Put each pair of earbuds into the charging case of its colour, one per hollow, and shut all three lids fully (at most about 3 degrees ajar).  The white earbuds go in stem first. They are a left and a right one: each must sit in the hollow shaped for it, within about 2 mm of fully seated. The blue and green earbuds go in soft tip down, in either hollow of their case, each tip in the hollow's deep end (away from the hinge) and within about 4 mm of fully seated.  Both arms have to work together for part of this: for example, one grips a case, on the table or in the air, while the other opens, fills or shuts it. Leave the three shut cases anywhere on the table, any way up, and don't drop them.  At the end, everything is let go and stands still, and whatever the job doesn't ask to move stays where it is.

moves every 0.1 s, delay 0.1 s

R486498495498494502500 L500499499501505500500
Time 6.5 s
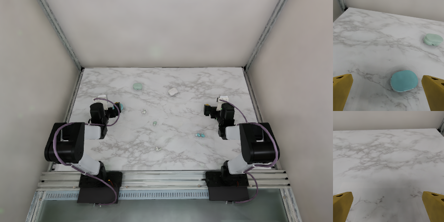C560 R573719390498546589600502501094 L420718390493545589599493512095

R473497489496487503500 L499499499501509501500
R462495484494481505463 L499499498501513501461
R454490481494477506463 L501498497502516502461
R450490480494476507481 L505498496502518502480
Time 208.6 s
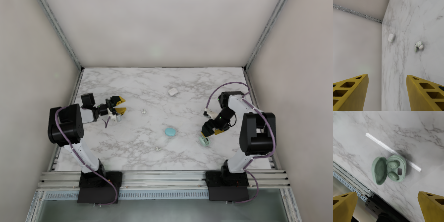C560 R558720342465589470579545541083 L447712386588522542494593465052

R496511501505496507500
R496511501504497506500
R496508500503498505500
R497505501502499504500
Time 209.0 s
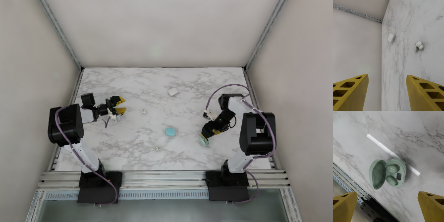C560 R558722342462588472576547545083 L447712386588522542494593465052

R497504500501500503500
R498504499
R498504499
R498503499
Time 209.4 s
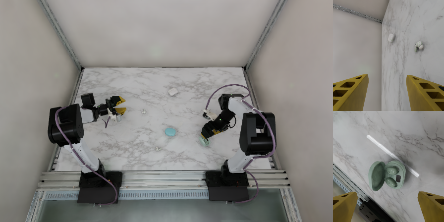C560 R558723343462588473575547547083 L447712386588522542494593465052

R498503499
R499502499
hold
hold
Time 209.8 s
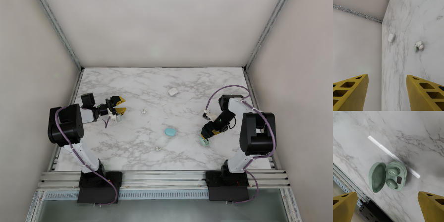C560 R557723342460588473575548546083 L447712386588522542494593465052

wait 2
R499501499
R498502498500501501500
R495509496501503503500
R492514494502506505500
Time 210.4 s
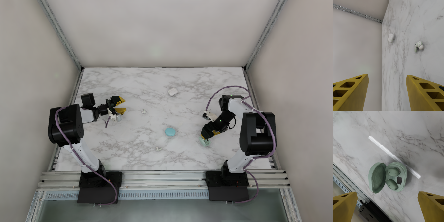C560 R557724342459587473574549546083 L447712386588522542494593465052

R493511497503506504500
R492507503504505503500
R492504508506504502500
R492504506504503501500
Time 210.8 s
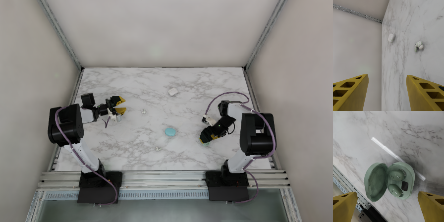C560 R555729339455585474574552543083 L447712386588522542494593465052

R493504503503503500500
R494502504503502500500
R494501503
R497500504502502500495
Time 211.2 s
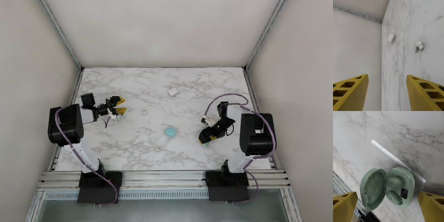C560 R554731339454586476574552543083 L447712386588522542494593465052

R500501505502502500495
R500500504501502500492
R500500502501502500492
R499500501500501500492
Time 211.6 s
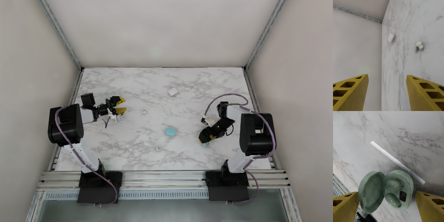C560 R554732340454586478574551544074 L447712386588522542494593465052

R499499501500501500492
R499499502500501500492
R499499502500501500495
R499499502
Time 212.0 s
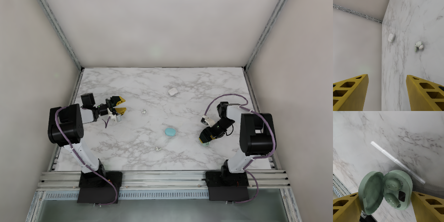C560 R554732340454586478574551544063 L447712386588522542494593465052

R499499502
hold
hold
R501500502501501500495
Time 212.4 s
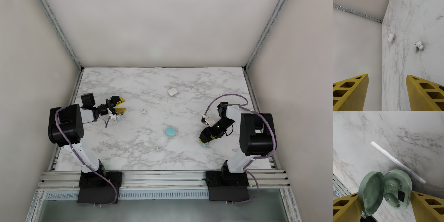C560 R554732340454586478574551543063 L447712386588522542494593465052

R502500503501501500495
R503501503501500500492
R504502504500500500492
R505502504500500500492
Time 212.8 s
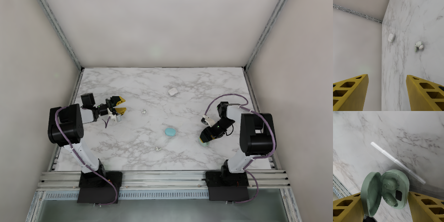C560 R554732340453586478575551542054 L447712386588522542494593465052

R505503504500499500492
R504502504501499499492
R503502503501498499495
R503501504
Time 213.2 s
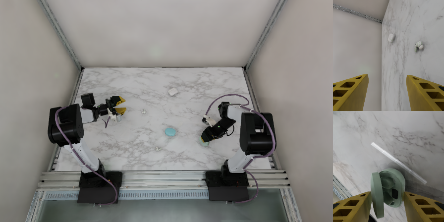C560 R555732340453585478575552541043 L447712386588522542494593465052

R503501503
R503501503
R503501503
R503501502
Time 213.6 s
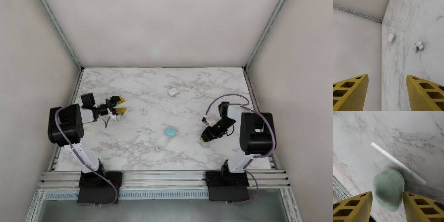C560 R555732340453586478575552542043 L447712386588522542494593465052

R503501501
R502501500
hold
hold
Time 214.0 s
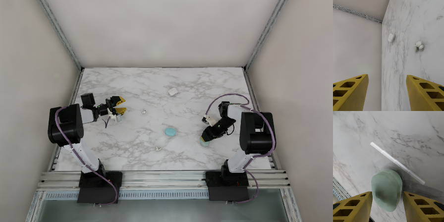C560 R555732341454586479575551543043 L447712386588522542494593465052

hold
hold
hold
R500500500500500500513 L502500500493498498500
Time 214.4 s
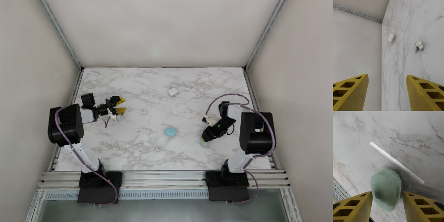C560 R555733341454586478575551543043 L447712386588522542494593465052

R500500500500500500513 L504500500485495497500
R502495500499500500508 L505500501478493495500
R504491500 L505499503475491495500
R508478501 L509500505473491495500
